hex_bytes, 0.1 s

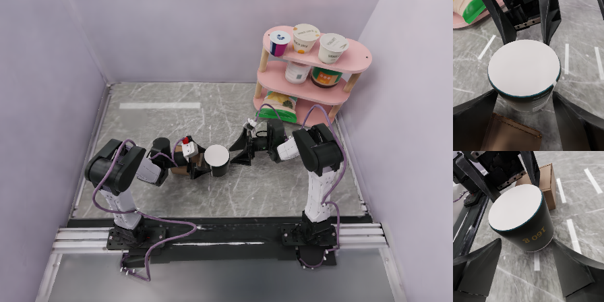R 46 865 497, -99 9 -8, -4 37 93, 81. L -56 865 468, 96 15 24, 23 5 -97, 84. Camera 949, 2 86 51, 100 -3 0

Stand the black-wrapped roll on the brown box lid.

8008008008037F6805112800800800800800800054
